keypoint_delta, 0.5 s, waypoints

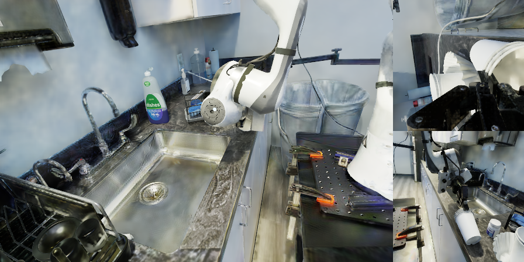R 155 334 738, 42 39 82, -19 92 -34, 8. Camera 431, -7 48 88, 99 14 0

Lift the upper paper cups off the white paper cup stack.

R497508495498501499500493503
